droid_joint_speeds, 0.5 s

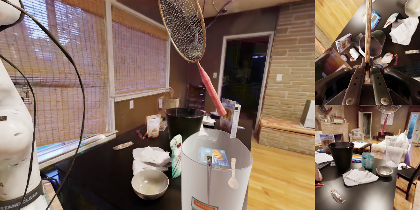R joints -6 -14 -23 -63 13 80 96, 414 -196 830, 58 5 -81, -73 48 -49, 8. Camera -6 -596 531, 71 68 -20, 70 -72 2

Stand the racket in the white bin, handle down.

[-0.11, -0.03, -0.04, -0.12, -0.10, 0.03, 0.13, 1.00]
